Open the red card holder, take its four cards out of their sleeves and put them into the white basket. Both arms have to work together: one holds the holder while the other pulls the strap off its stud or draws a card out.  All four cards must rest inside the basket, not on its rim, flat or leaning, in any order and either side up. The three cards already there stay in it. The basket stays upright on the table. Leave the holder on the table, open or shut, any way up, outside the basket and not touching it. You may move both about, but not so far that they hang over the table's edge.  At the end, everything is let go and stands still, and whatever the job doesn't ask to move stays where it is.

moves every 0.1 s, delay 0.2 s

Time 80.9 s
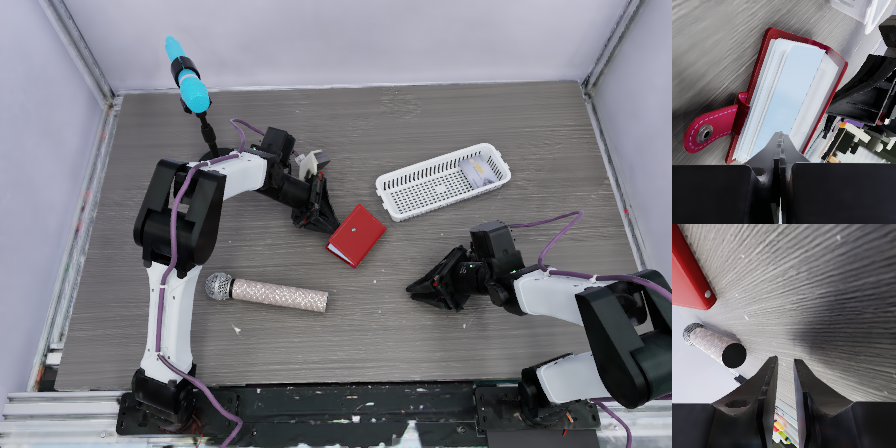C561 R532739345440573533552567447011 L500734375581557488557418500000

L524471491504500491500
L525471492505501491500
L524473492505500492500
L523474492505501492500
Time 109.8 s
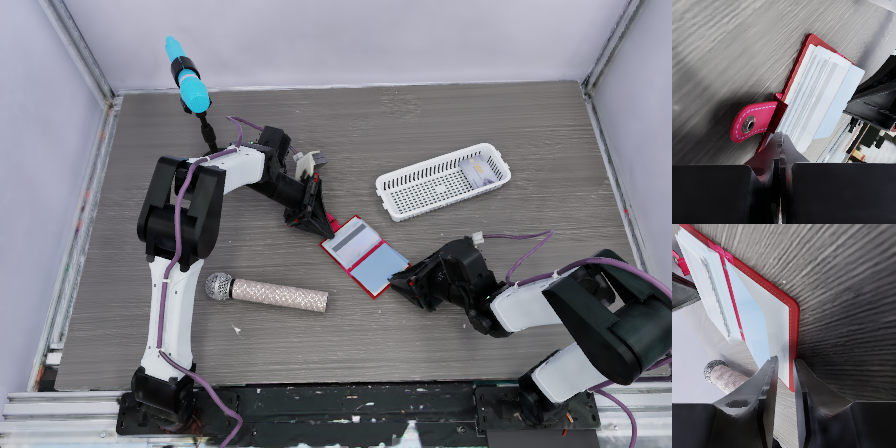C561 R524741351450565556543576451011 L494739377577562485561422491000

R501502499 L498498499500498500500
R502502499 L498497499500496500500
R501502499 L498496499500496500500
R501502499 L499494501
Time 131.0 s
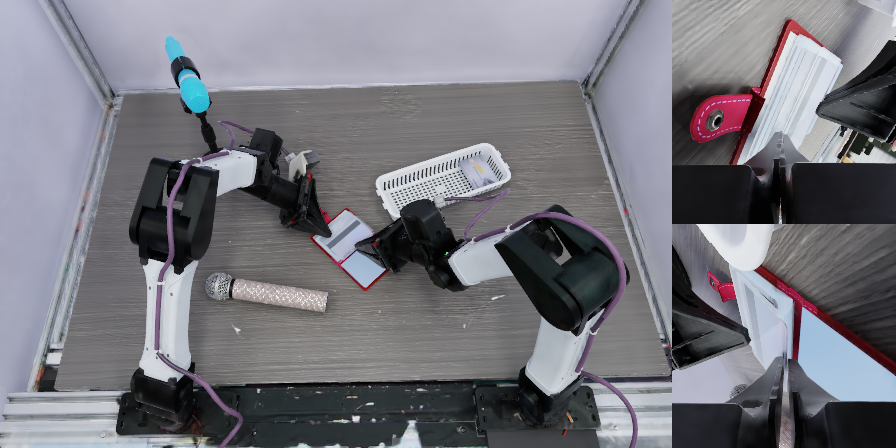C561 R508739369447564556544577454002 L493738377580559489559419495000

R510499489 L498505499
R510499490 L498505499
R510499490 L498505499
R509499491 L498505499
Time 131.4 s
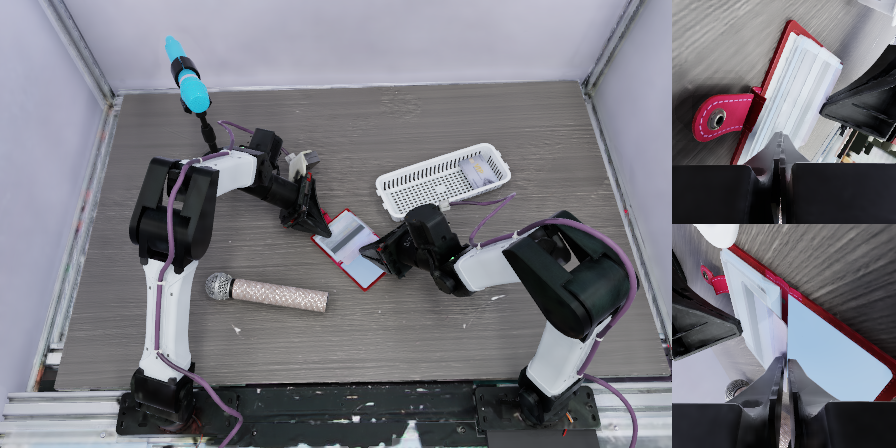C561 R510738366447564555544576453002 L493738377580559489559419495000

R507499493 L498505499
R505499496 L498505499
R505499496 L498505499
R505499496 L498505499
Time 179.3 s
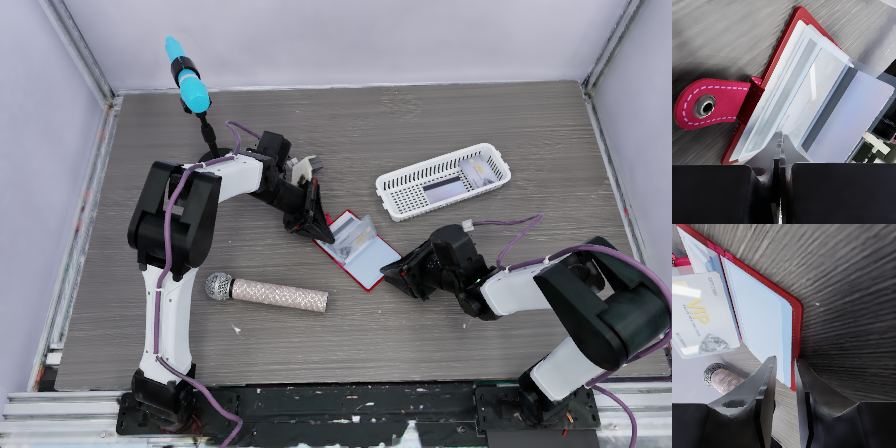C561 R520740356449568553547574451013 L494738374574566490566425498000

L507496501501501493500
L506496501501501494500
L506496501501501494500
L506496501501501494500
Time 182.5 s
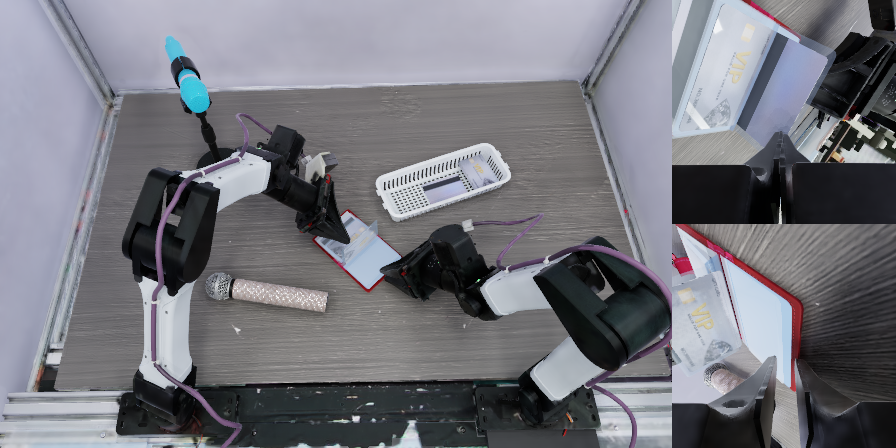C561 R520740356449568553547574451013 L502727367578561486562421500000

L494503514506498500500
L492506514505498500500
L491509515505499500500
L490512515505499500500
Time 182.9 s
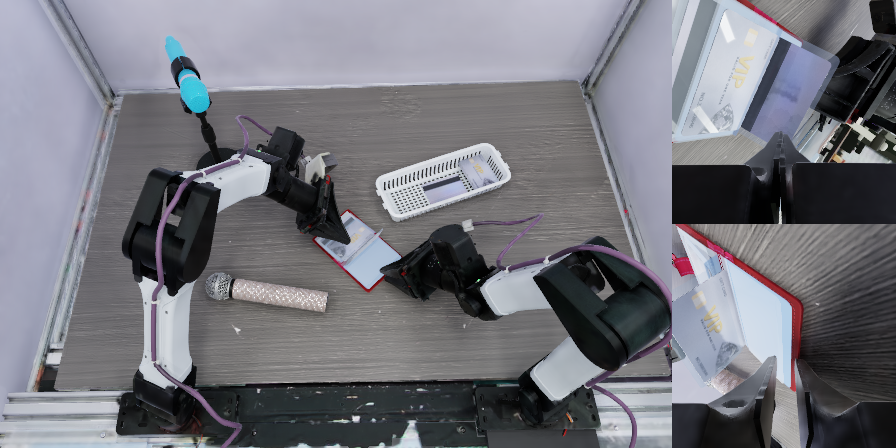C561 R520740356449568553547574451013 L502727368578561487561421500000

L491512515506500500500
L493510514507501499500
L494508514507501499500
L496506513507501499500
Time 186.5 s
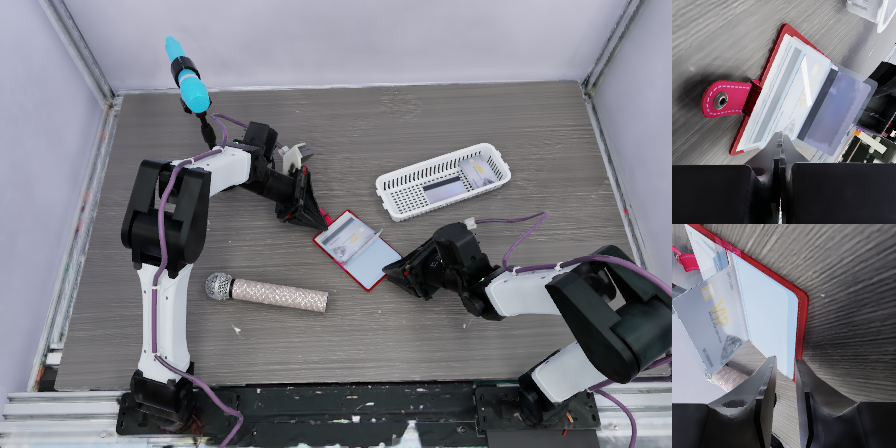C561 R522738355449568553548573452013 L490734380579561494561421496000

R493487508496499498495 L500513498497503500500
R492488509497499498496 L502510501
R494493507497500498500 L503508502
R493494507497499498500 L503508502
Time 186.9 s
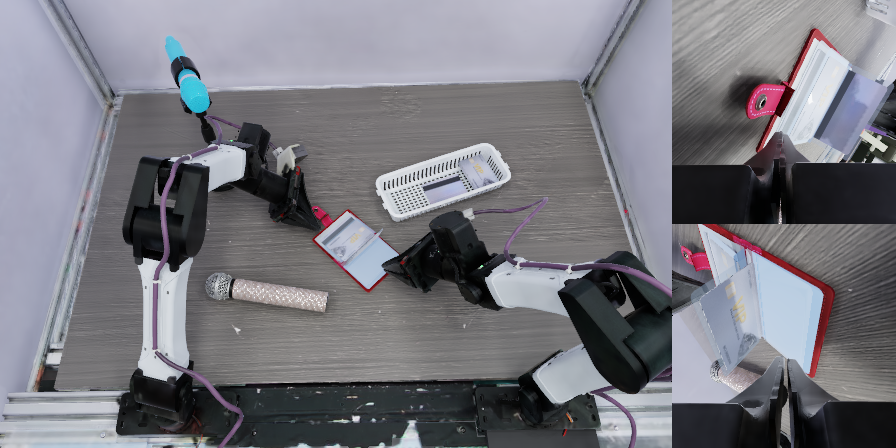C561 R520734357450570551550571450001 L487738380578562492562422497000

R493495507 L503508502
R493498506 L503508502
R494500505498500499500 L503509502
R492499506 L503509502
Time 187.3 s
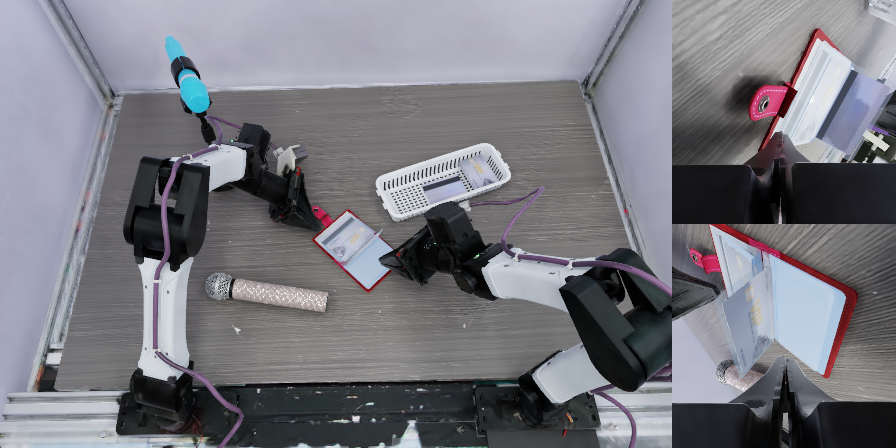C561 R519732359451572549551570449000 L487738380578562492562422496000

R491497508499500499500 L503509501
R491496509 L503509501
R494497508 L503508501
R496498506 L503508502
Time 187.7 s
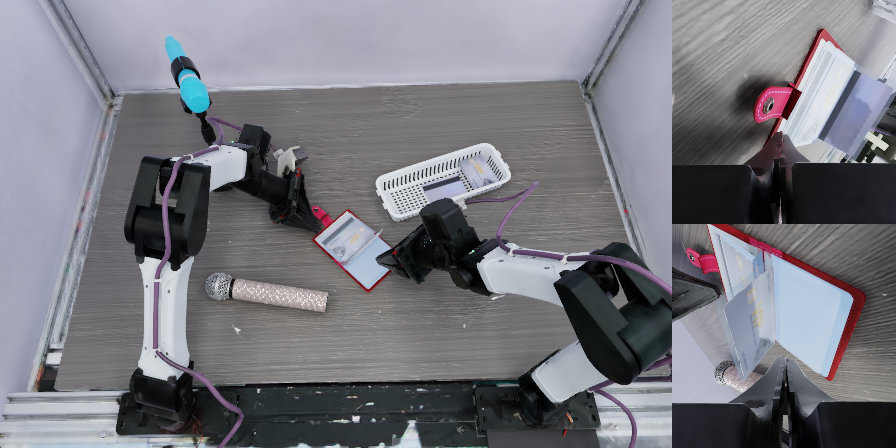C561 R517732359451573548552568449000 L487739380578562492562422496000

R498499504 L503508502
R498499504 L503508501
R498499504 L504507502
R498498504 L503506502
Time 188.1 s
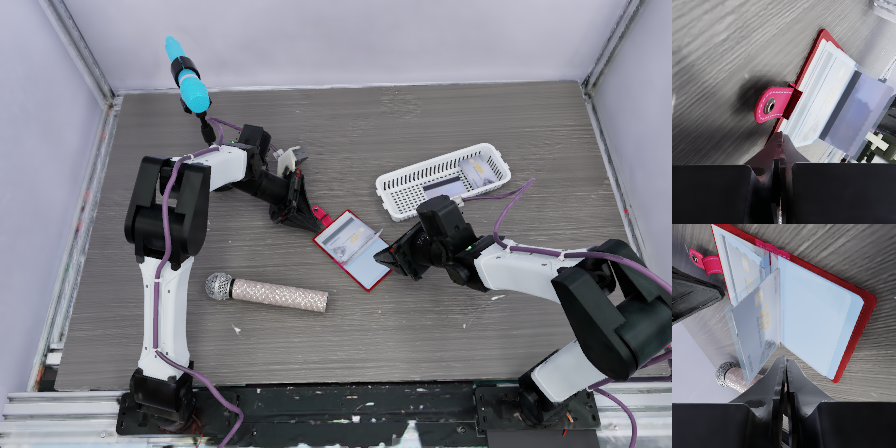C561 R517732360451573548552568448000 L487739380578562492562422497000

R498498504 L502502503
R499499502 L502500501
R499500501 L501500501
hold
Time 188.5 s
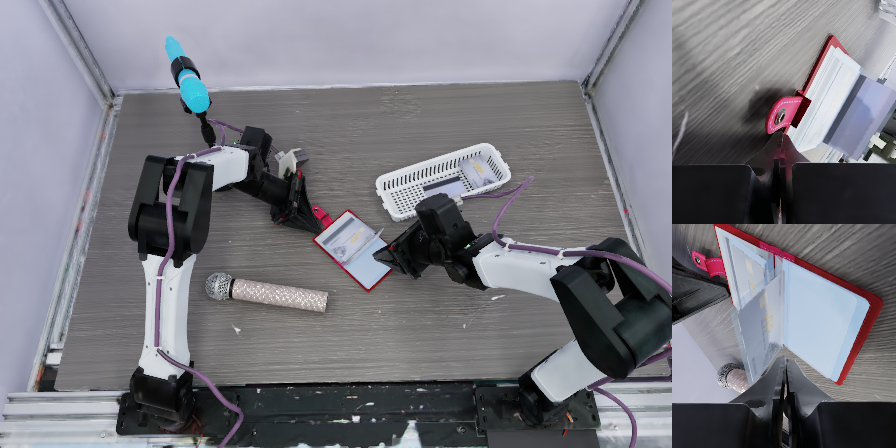C561 R516731361452573548552568448000 L488741381578561491561421498000

hold
hold
hold
R497499503
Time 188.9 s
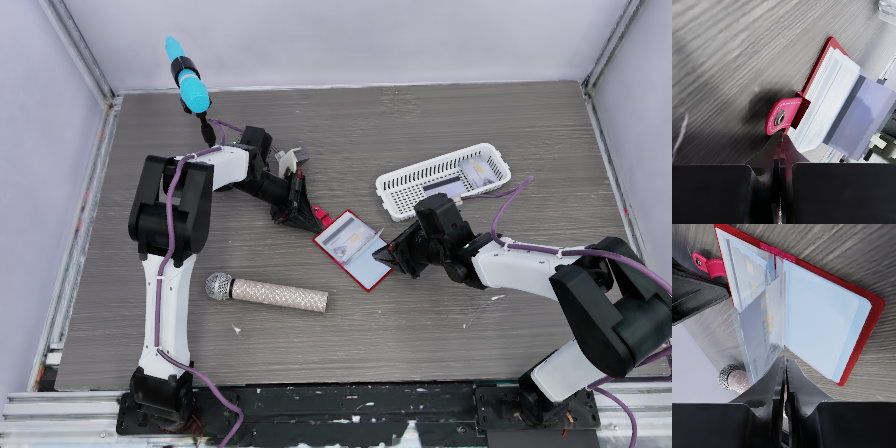C561 R516732361452574548552568448000 L488741381578561491561421497000

R494498507
R490498510
R489497511
R489497510499500499500
R490497510
R491498510498500499500
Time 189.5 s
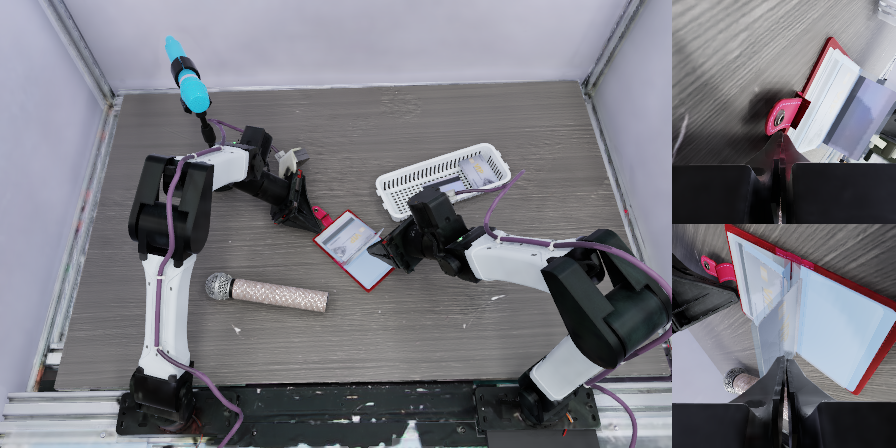C561 R513731364452573548552568448000 L488741381578561491561421497000

R491500510
R492502509497500498500
R491502509498500498500
R490502509498500498500
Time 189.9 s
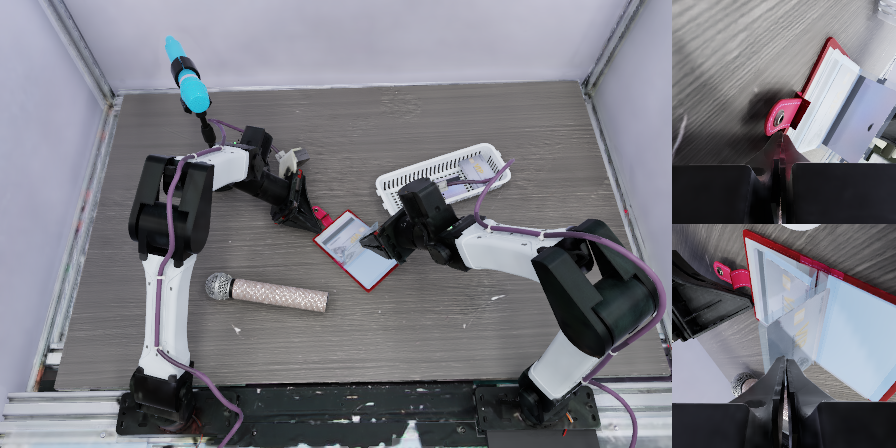C561 R510730368452574547552567447000 L488741381578561491561421497000

R491504508
R492507508498500498500
R493509507498500497500
R496507505
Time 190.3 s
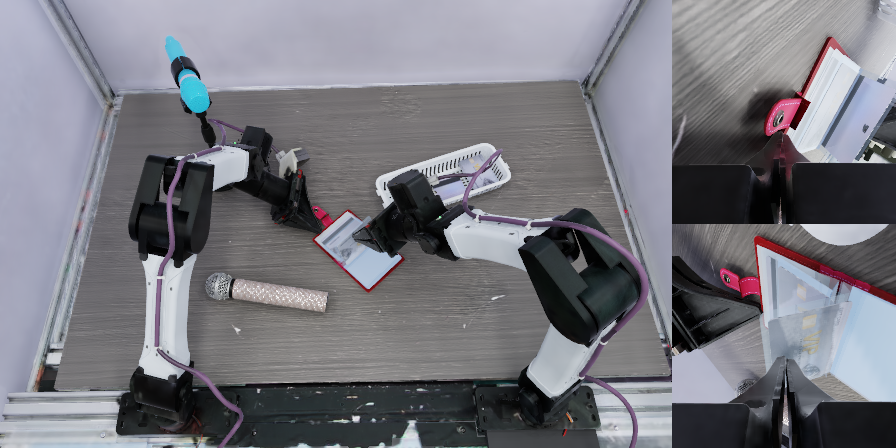C561 R506731371453576546553566446000 L488741381578561491561421497000

R497507504
R498507503498500499500
R498508503
R498508503
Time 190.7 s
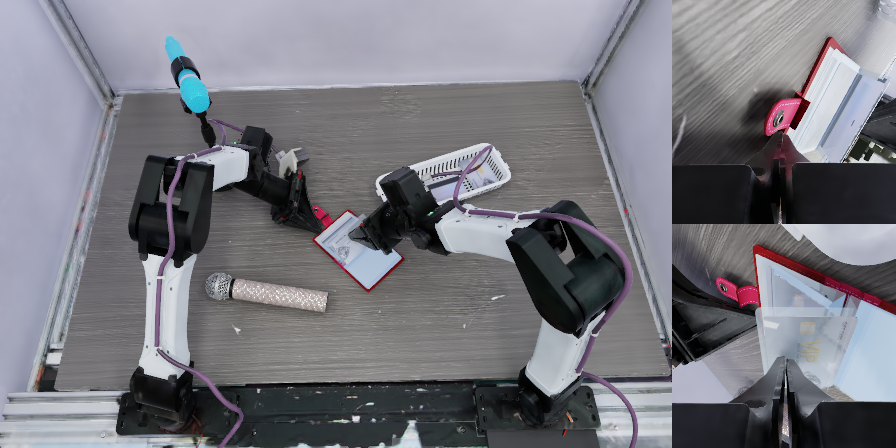C561 R504733373455577545554564445000 L488741381578561491561421497000

R499508501
R499507501
R498506502
R498503503
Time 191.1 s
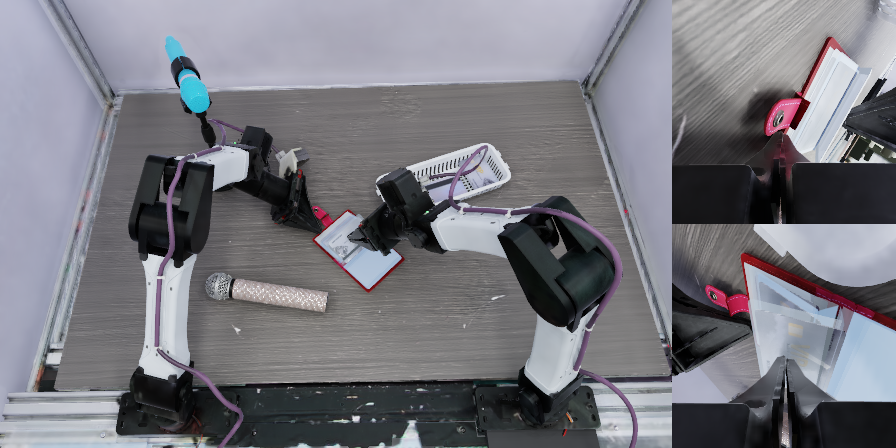C561 R504736373456579543555562444000 L488741381578561491561421497000

R498501503
R498499502
R498498502
R498498502
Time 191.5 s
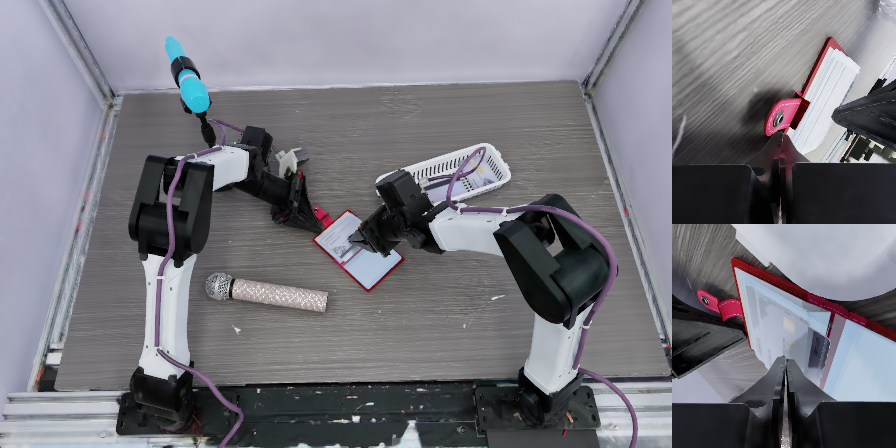C561 R504737373456579543556561444000 L488741381578561491561421497000

R498498502
R499499501
hold
hold
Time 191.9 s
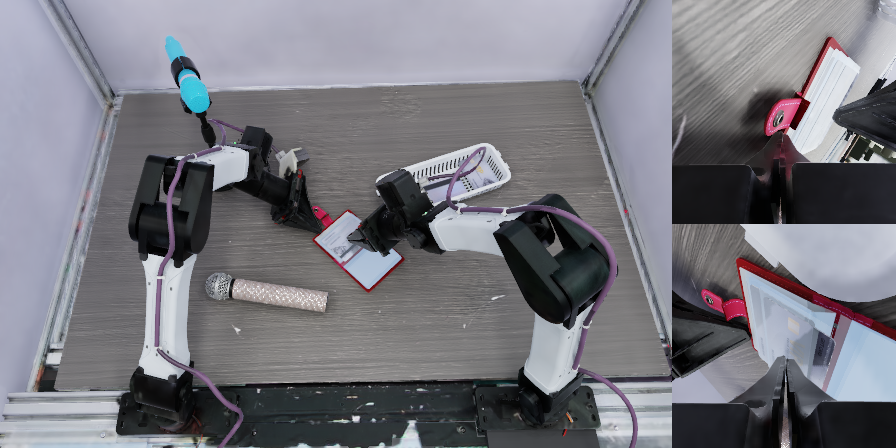C561 R504737374456578543555562444000 L488741381578561491561421497000

R501502498
R501502498
R502503497
R502503497
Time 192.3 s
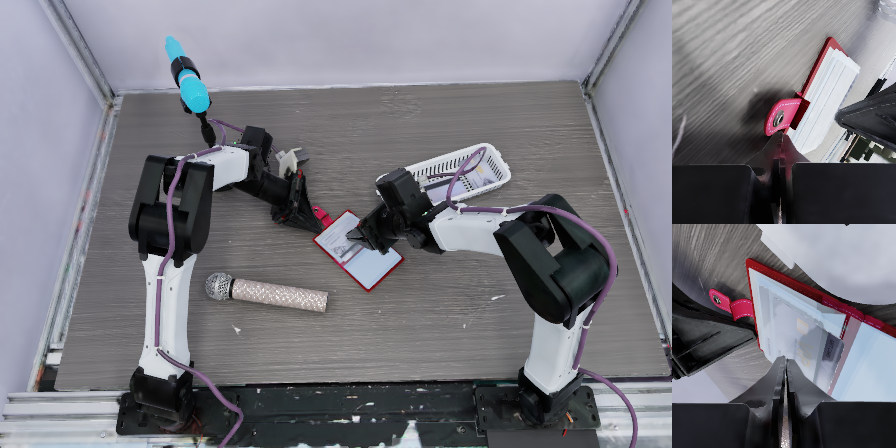C561 R503736374455577544555563445000 L488741381578561491561421497000

R506495493501500501514 L500496500
R510487489504500504506 L500492500
R516483483509500508508 L500488499
R520480480512500511500 L500485498
R513478490512500511505 L500486498
R507480497514500513509 L505486493
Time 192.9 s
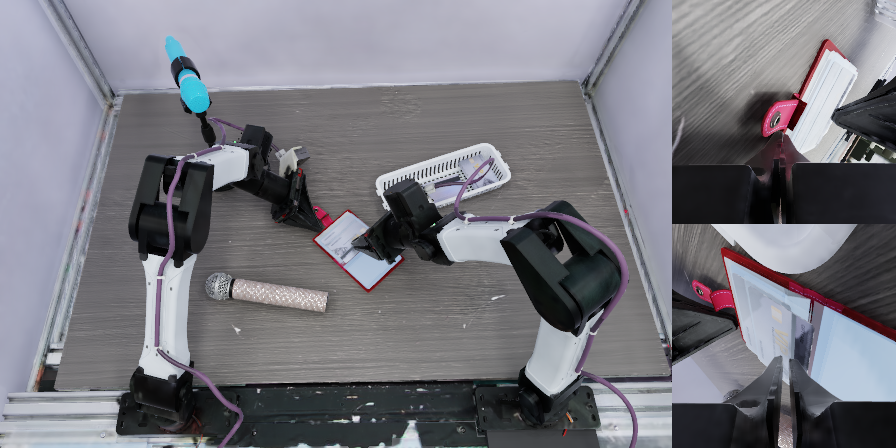C561 R507738369454576545554565446006 L488740381579561491561421496000

R504482503515500514508 L509486490
R507486500515500514506 L512486488
R504484501513500512500 L510486488
R500485506511499509500 L506489491
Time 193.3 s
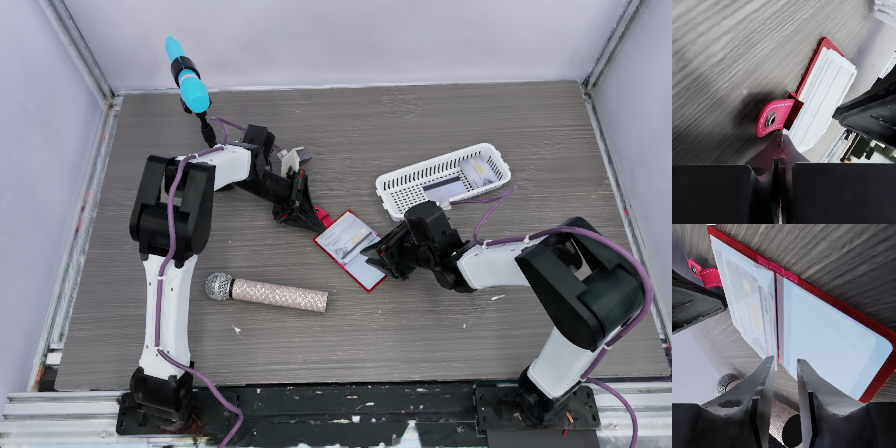C561 R512738363448568551548573451016 L489740380578561490561421496000

R497488508508499507500 L502493494
R496492510507500506500 L501495494
R497496508505500504500 L500495494
R498500506503500503500 L500497494
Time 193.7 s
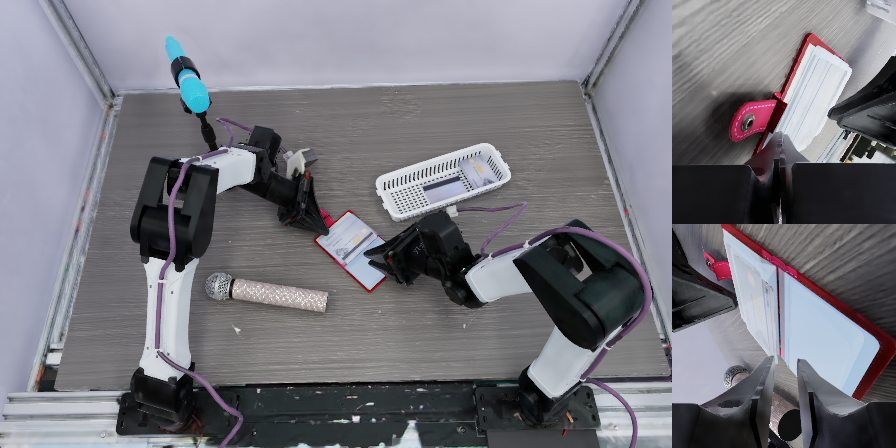C561 R512737363443560556542580457016 L492739379578561490561421496000

R498498506503500502500 L500499494
R497498507503500502500 L500501494
R497498507 L500503494
R498498506 L500503494
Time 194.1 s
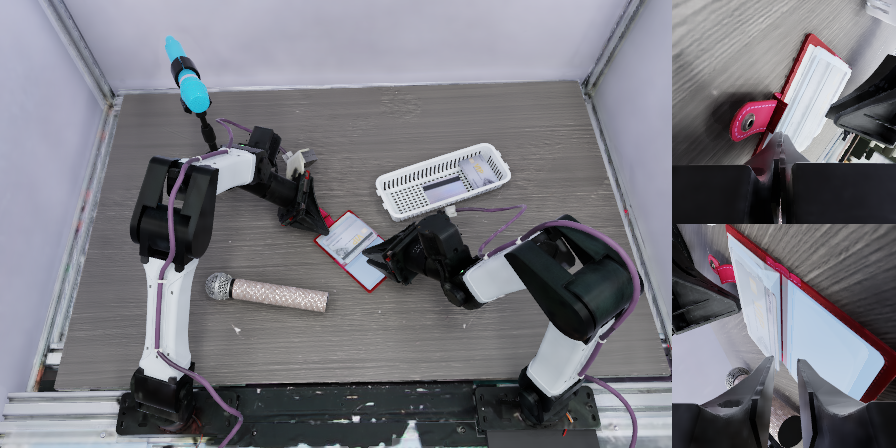C561 R512738364443559557541581458016 L492739379578561490561421496000

R499497506 L500502494
R499497505 L500502494
R500497505 L499503494
R499497505 L499502494
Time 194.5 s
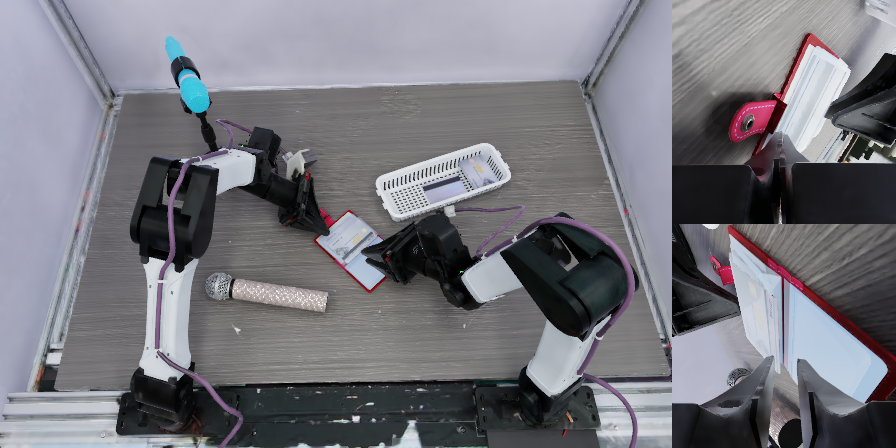C561 R511738364442558558540582459016 L492739379579561490561421496000

R499497504 L499502495
R499497504 L499502495
R499497504 L499502495
R499498504 L499503495
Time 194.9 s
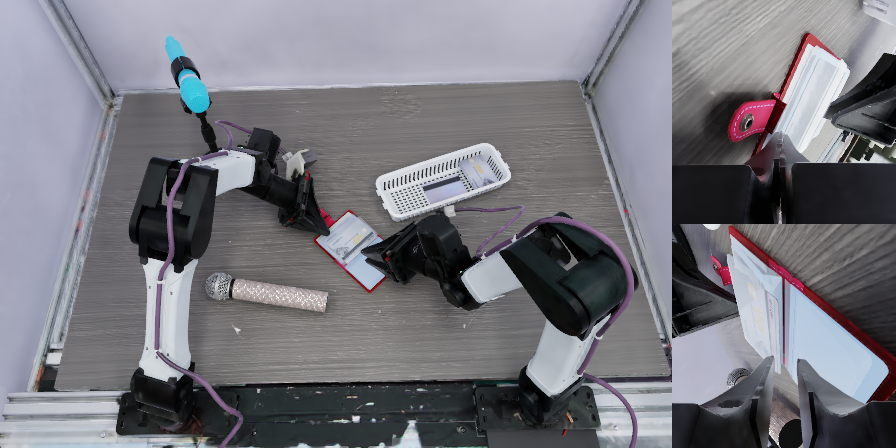C561 R511738365442557558540582459016 L492739379579560491560420496000

R499498503 L499502495
R499498502 L499502496
R499498501 L498502497
R499498500 L498502498
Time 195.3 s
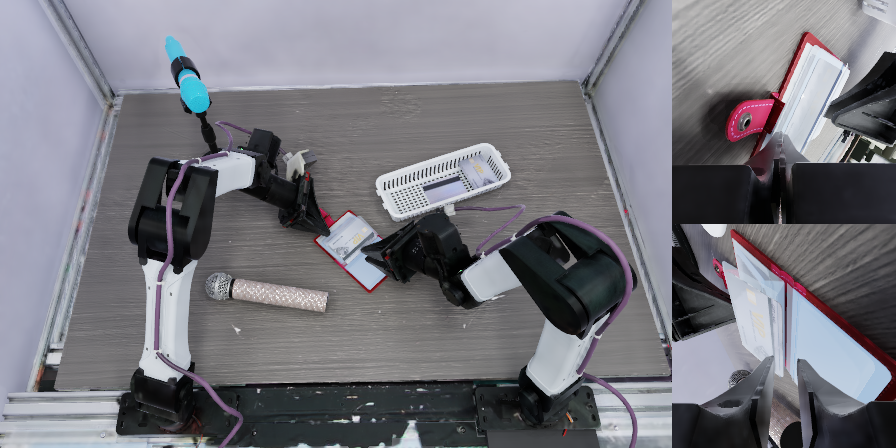C561 R511738365442557558540582459016 L492739378579560492560420496000

L498502498
L498502498
L498502498
L498502498
L499501498
L499501498
L499501498
L499501498
hold
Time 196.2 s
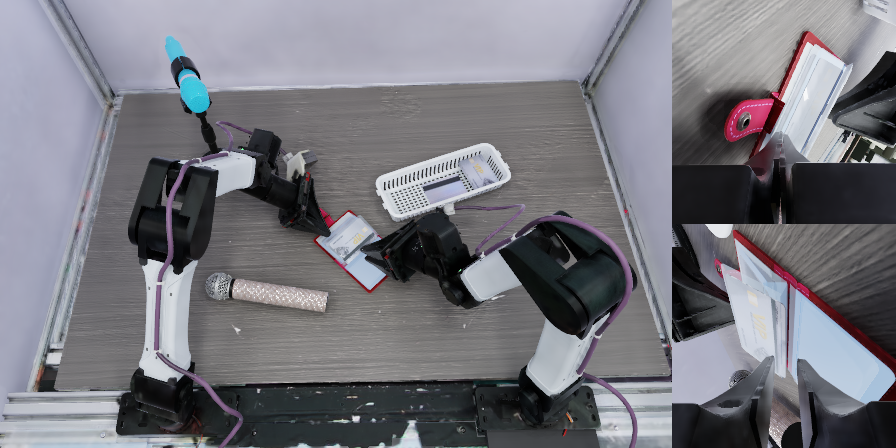C561 R511738366442557558540582460016 L492739378579561492560420496000

hold
hold
hold
hold
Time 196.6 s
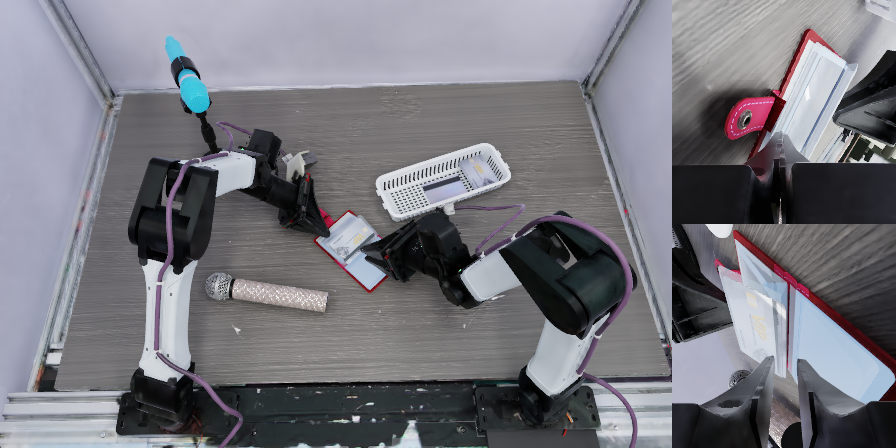C561 R511738366442557558540582460016 L492739378579561491561421497000

hold
L500494501
L500487501
L500478501
L500469503
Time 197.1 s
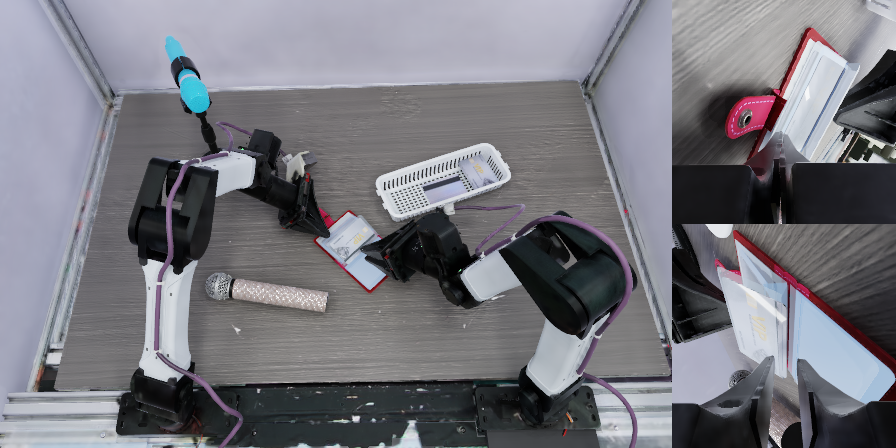C561 R511738366442557558540582460016 L492739377579561491561421497000

L506463504504499497500
L512456506506500495500
L521458504508500493500
L527464499508499492500
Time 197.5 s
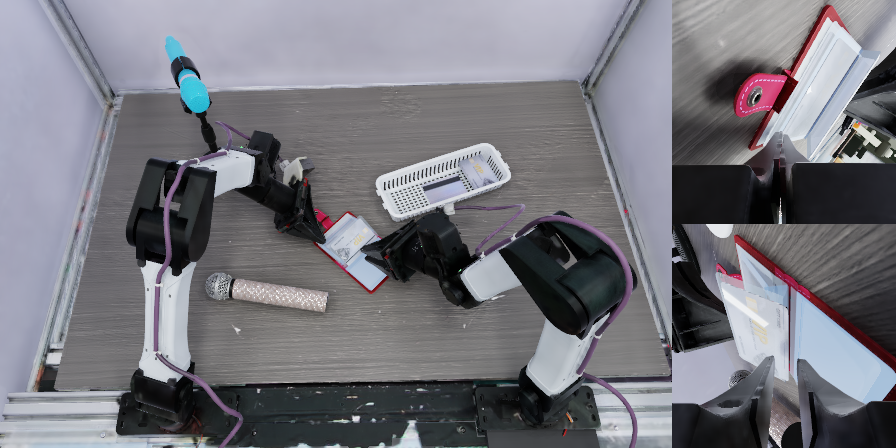C561 R511738366442557558540582460016 L490738374575565487566425502000

L523476502507498492500
L516486506506498492500
L511491516506497492500
L508493520507497492500
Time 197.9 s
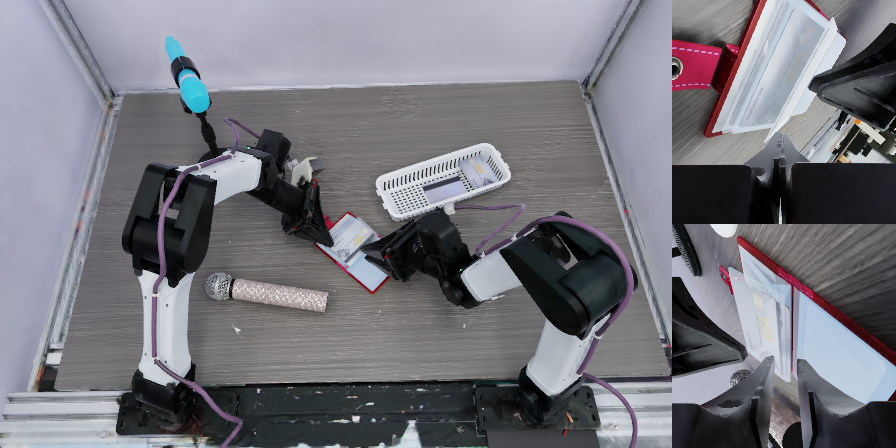C561 R511737366442557558540582460016 L494734369574566486567426500000

L507497518506498492500
L506500517505498492500
L505503517505498492500
L504505517504498492500
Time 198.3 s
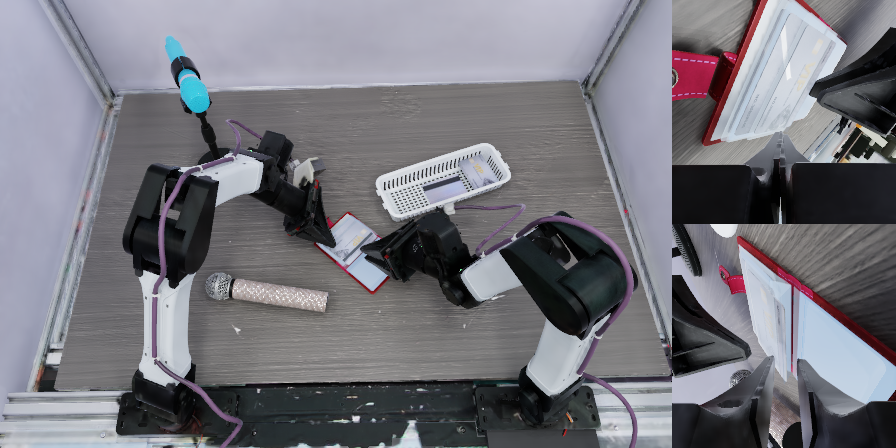C561 R511737366442557558540582460016 L495734369574566487567425499000

L504505517504498492500
L504504517504498492500
L504500517504499492500
L503501517504499492500
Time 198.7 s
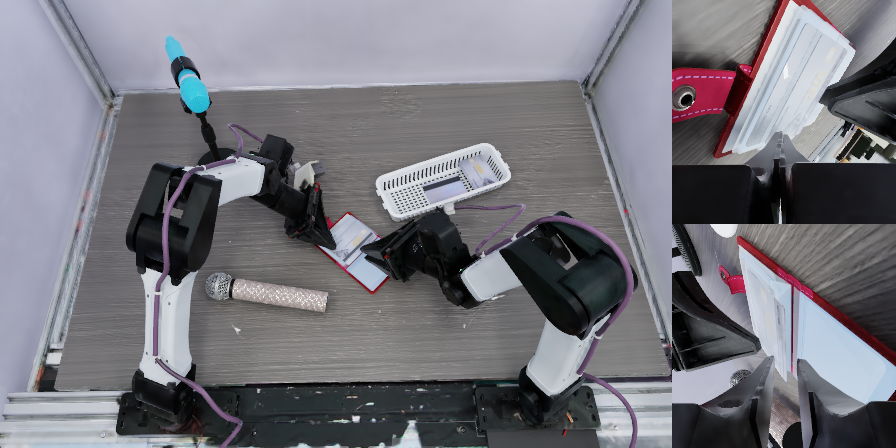C561 R511737366442557558540582460016 L495737370574566487567425499000

L503503517504499492500
L502505518505499493500
L502506518505499494500
L502506518506499495500
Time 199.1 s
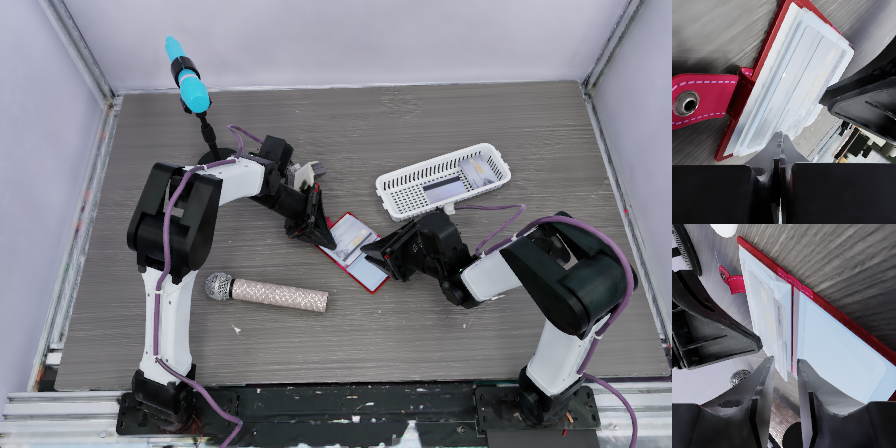C561 R511737366442557558540582460016 L495738370575565487565424500000

L502506518506499495500
L502506518506499495500
L502506518506499496500
L502506518506499496500
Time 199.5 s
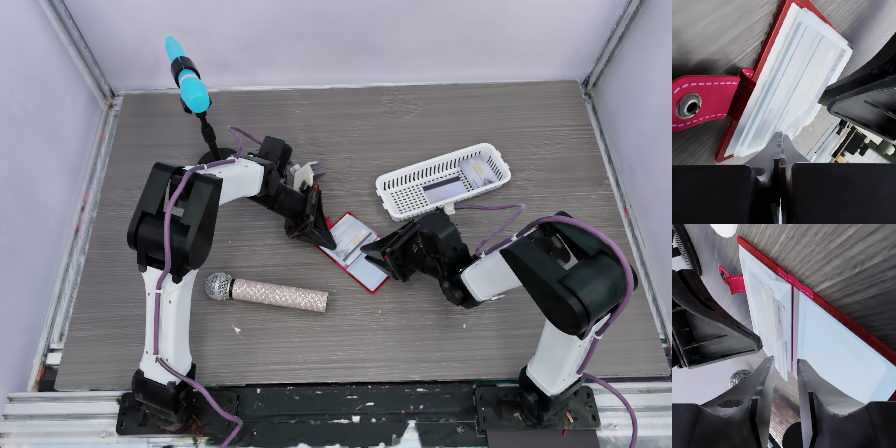C561 R511737366442557558540582460016 L495738370576564486564423500000

L502505517507499497500
L502504517508499498500
L501504516508499500500
L501504514507499500500
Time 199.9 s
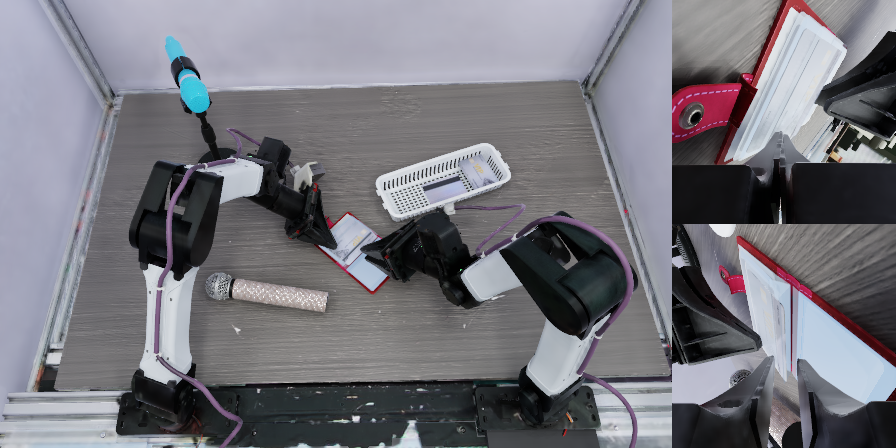C561 R511738366442557558540582460016 L496738370579560485561421502000

L500504513507499501500
L500504513507499501500
L500504513506499501500
L500504512506499501500
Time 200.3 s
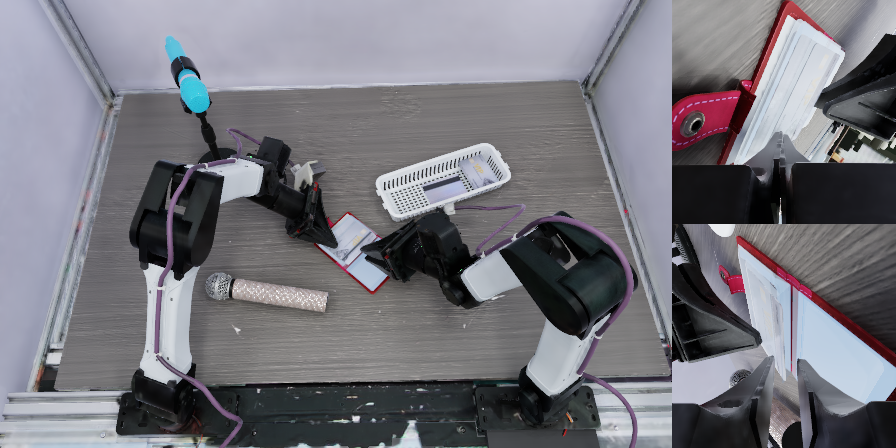C561 R511738365442557558540582460016 L496738371579559486560420501000

L500504512506499501500
L499504512506498501500
L499504512506498501500
L499504511506499501500
L499504510505499502500
L498504508504499502500
L498504508504498502500
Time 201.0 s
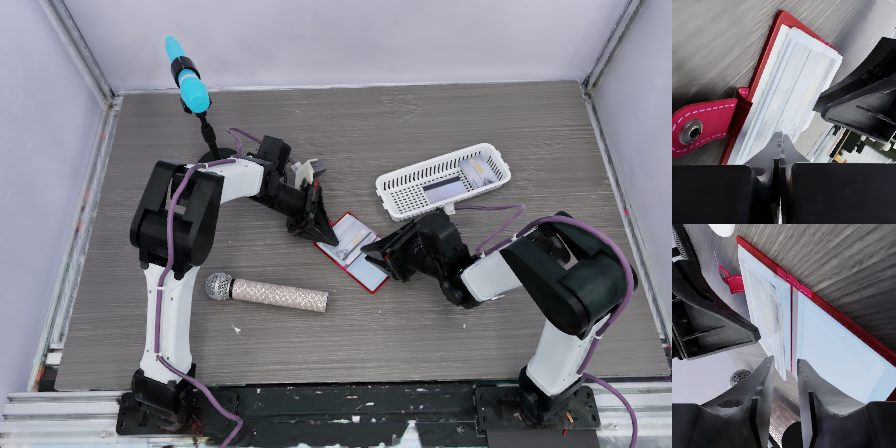C561 R511738365442557558540582460016 L497738372580559487559419499000

L498504507504499502500
L498504507503499502500
L498504506503499502500
L498504505502499503500
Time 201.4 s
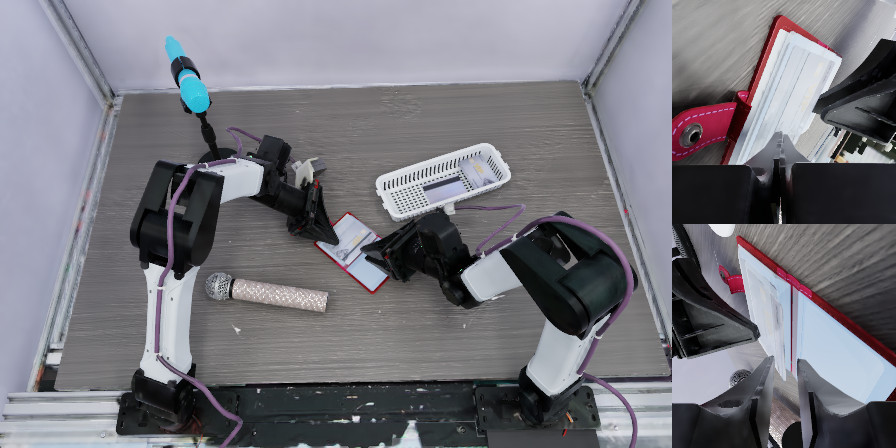C561 R511738365442557558540582460016 L497738372580559488559419498000

L498504505502499502500
L497504505502499503500
L497504505502499503500
L497504505502499503500
L498504505502499502500
L497504505502499503500
L497504505502499503500
L497504505502499503500
R499501502500497501500 L497504505502499503500
R497501504501495501500 L497504505502499503500
R495501505501495502500 L497504505502499503500
R493502507502496502500 L497504505502499503500
R490501508502497502500 L497504504502499503500
R488499511503498502500 L497504504502499503500
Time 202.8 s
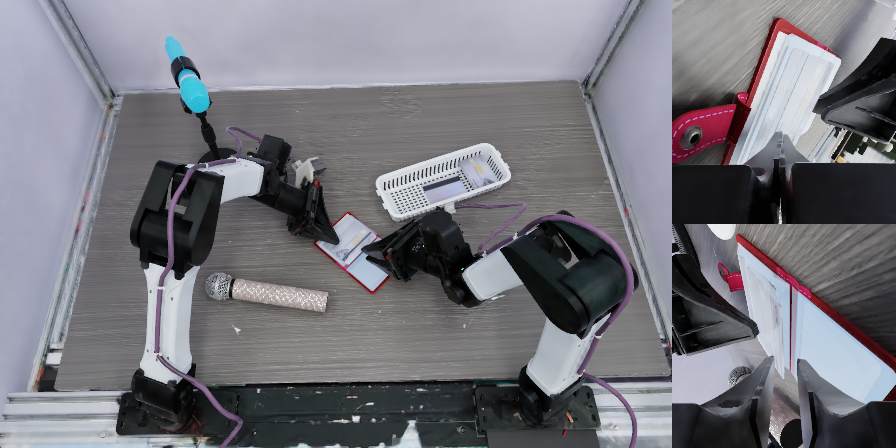C561 R511738365440557557541582460016 L497738373580559488559419498000

R490498510503498502500 L497504504502499503500
R492498509503499502500 L497504504502499502500
R494497508503499502500 L497504504502499502500
R494497508503499502500 L497504504502499502500
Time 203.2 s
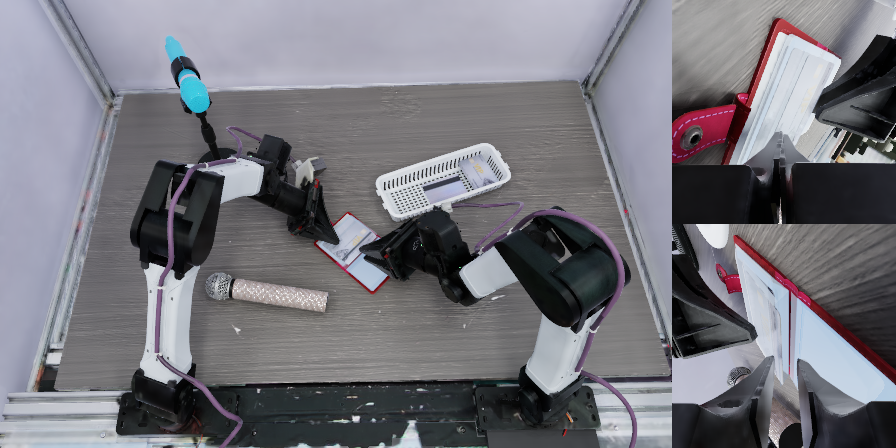C561 R510739366439556556540583461016 L497738373580559488559419498000

R494498507 L497504504502499502500
R494499506 L497504504502499502500
R495499505 L497504504502499502500
R496497505 L497504504502499502500
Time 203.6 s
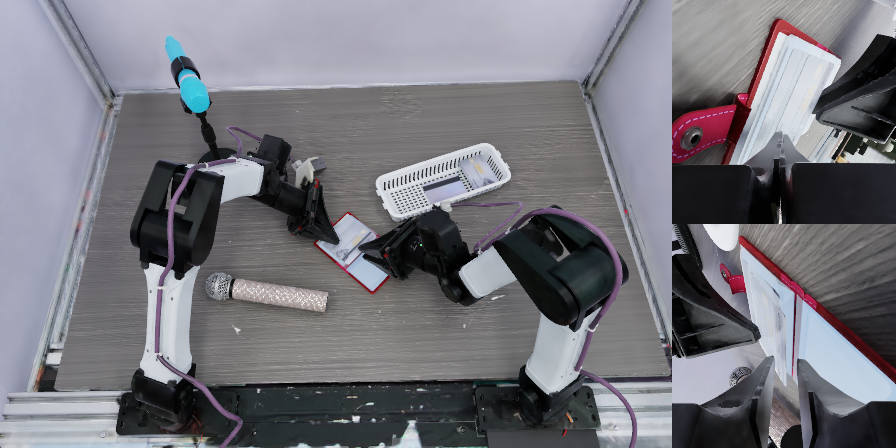C561 R510739367439555557540584462016 L497738373580559488559419498000

R498497503 L497504504502499502500
R499498501 L497504504502499502500
L498504504502499502500
L498504504502499502500
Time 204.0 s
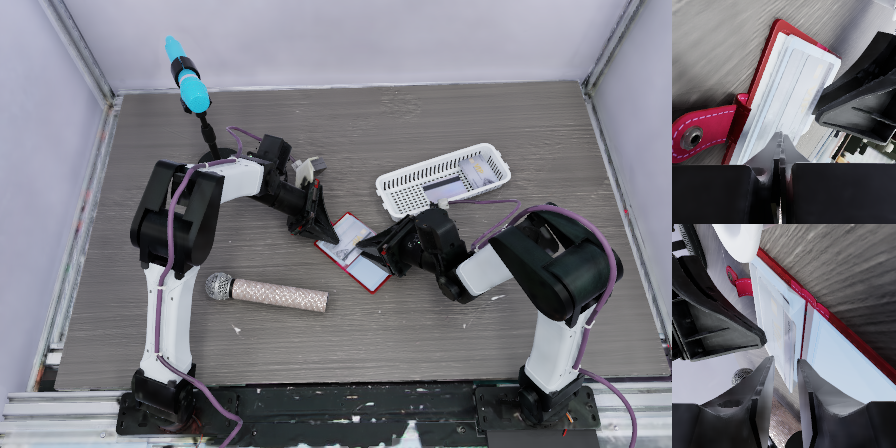C561 R509738368438553557539585464016 L497738373580559488559419498000

L497504504502499502500
L497504503502499502500
R501502499 L497504503502499502500
R502503499499500499496 L497504504502499502500
R502503498 L497504503502499502500
R502504498499500499493 L497504503502499502500
R501504497 L497504503502499502500
R502504497499500500495 L497504504502499502500
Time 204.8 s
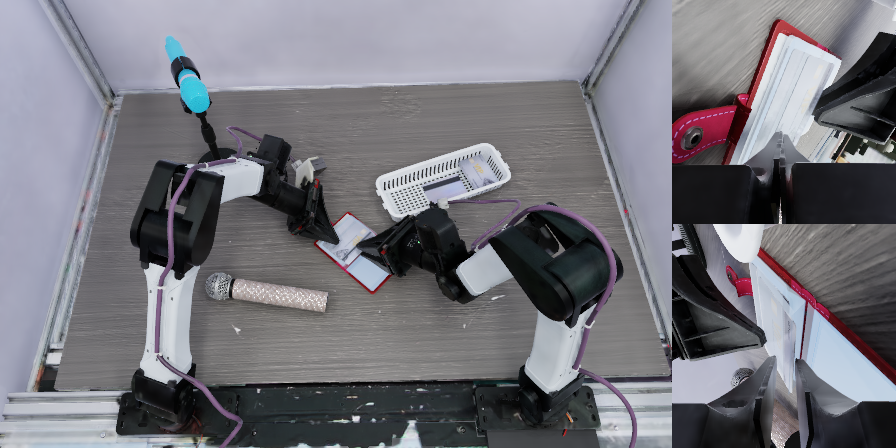C561 R509738368438553557539585464012 L497738373580559489559419497000

R502502498 L497504503502499502500
R502502498500500500493 L497504503502499502500
R501500498500500501495 L497504503502499502500
R501500498 L497504503502499502500
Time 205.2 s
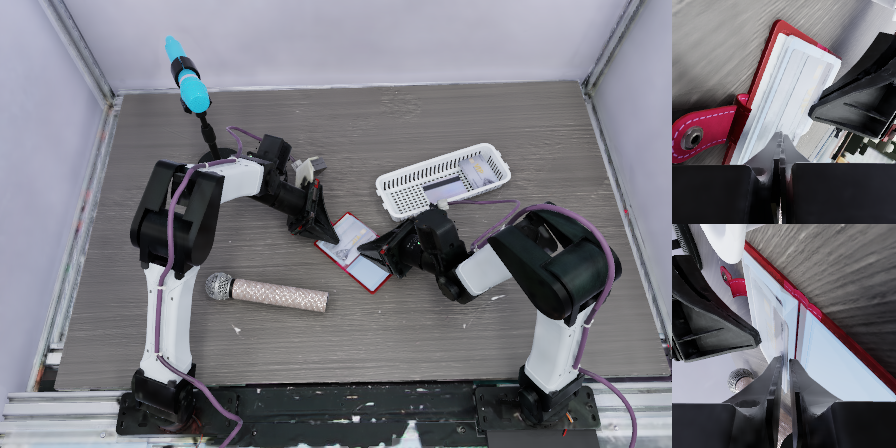C561 R509739368438554557540584464004 L497738373580559489559419497000

R501500498 L497504503502499502500
R501500498 L497504503502499502500
R501501498 L497504503502499502500
R501501498 L497504503502499502500
L497504503502499502500
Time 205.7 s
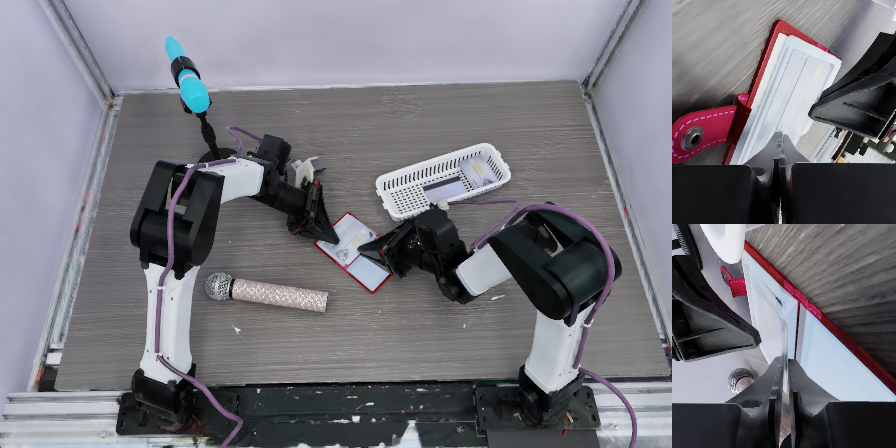C561 R509739368438554557540584464003 L497738373580559489559419497000

L497504503502499502500
L497504503502499502500
L497504503502499502500
L497504503502499502500
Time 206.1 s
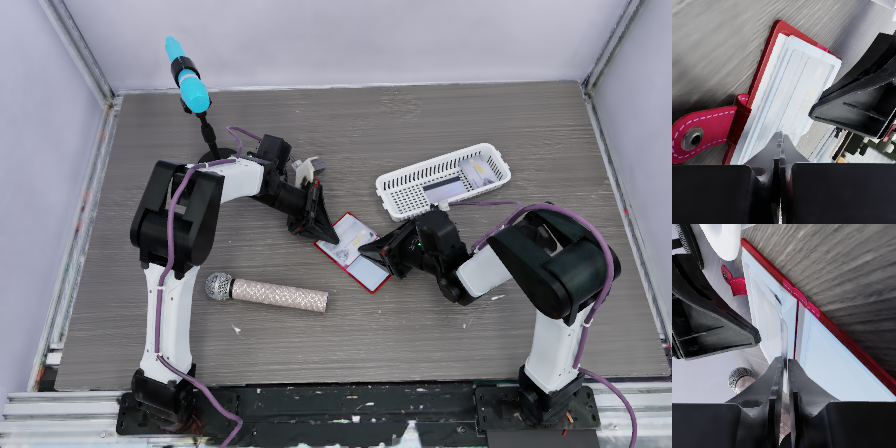C561 R509739368437553557539585464003 L497738373580559489559419497000

L498504503502499502500
L497504503502499502500
L497504503502499502500
L497504503502499502500
L497504503502499502500
L497504503502499502500
R502500497 L498504503502499502500
R504500495 L497504503502499502500
R509499491 L497504503502499502500
R512499488 L497504503501499502500
R516498485 L497504503501499502500
R517498483 L497504503
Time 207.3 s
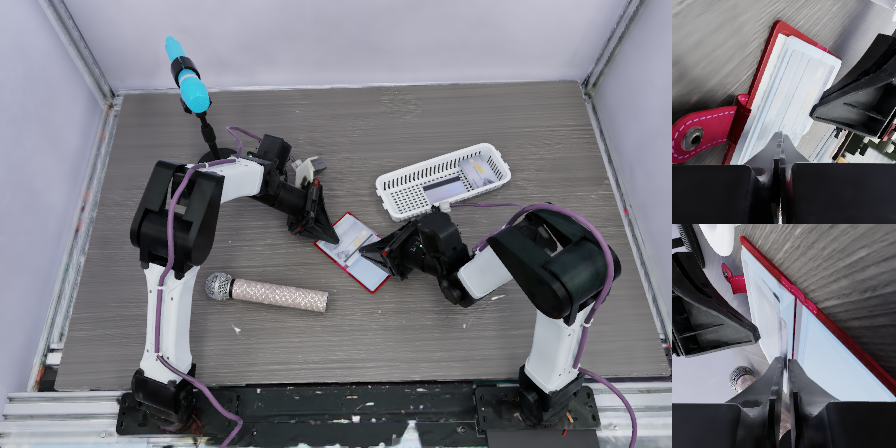C561 R510739367437553557539585464003 L497738373580559489559419497000

R517499484 L497504502
R516499485 L497504502
R517500485 L497504502
R517501485499500497498 L497504502
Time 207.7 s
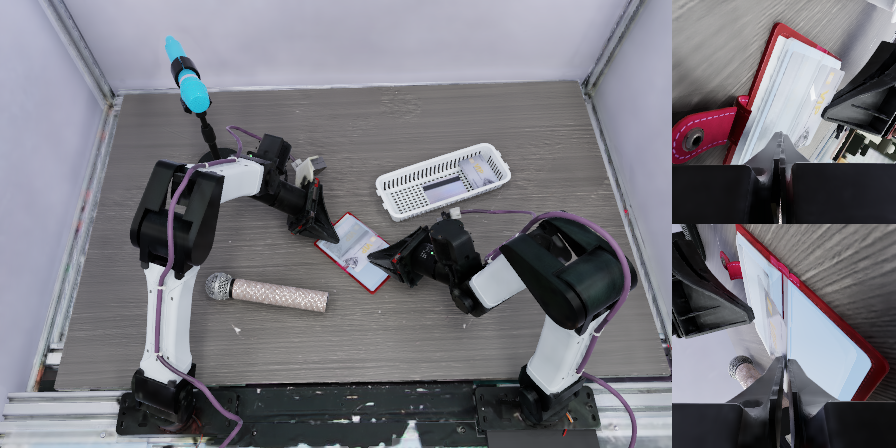C561 R514738362436552557538586464002 L497738373580559489559419497000

R515495486497500495499 L497504501
R513489488495500492499 L497504501
R509480493494500491499 L498504501
R508477495493500490499 L497504501
